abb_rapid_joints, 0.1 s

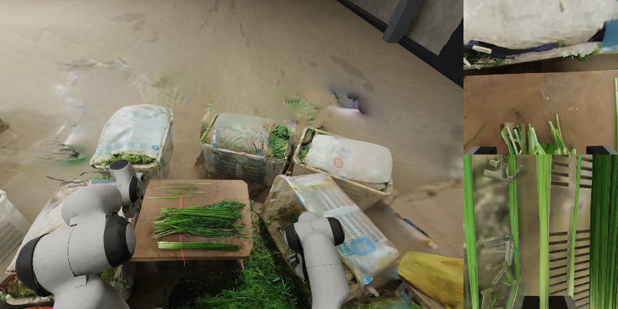R joints 6 79 -20 -107 -35 186 61, 439 -441 98, -1 -28 -96, 36 -90 26, 6. L joints 18 10 -1 -128 1 138 -29, 520 461 556, -1 0 -100, 100 0 -1, 60. Camera -57 28 1495, 70 -1 -71, 1 -100 2
T_ROB_R: MoveAbsJ [5.9,79.3,-20.2,-107.5,-35.4,186.0,61.0], vmax, fine, tool0;
T_ROB_R: g_MoveTo 5.6;
T_ROB_L: MoveAbsJ [18.1,10.1,-1.5,-127.8,0.6,137.6,-28.8], vmax, fine, tool0;
T_ROB_L: g_MoveTo 59.6;

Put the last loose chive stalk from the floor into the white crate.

T_ROB_R: MoveAbsJ [9.6,83.2,-26.0,-107.3,-33.6,189.7,63.3], vmax, fine, tool0;
T_ROB_R: g_MoveTo 4.5;
T_ROB_L: g_MoveTo 60.3;
